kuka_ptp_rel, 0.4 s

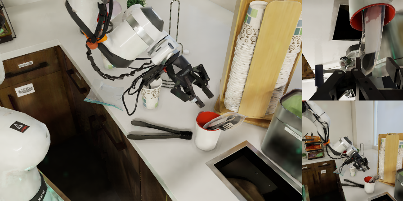R joints 21 9 -23 -132 -67 123 140, 519 -190 202, 6 -80 -59, 99 -2 13, 45. Camera -74 -494 768, 56 50 -66, 66 -75 0

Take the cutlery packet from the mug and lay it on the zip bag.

PTP_REL {A1 -0.48, A2 0.94, A3 -0.45, A4 -0.14, A5 -2.25, A6 0.77, A7 1.26}
GRIP(45.4)
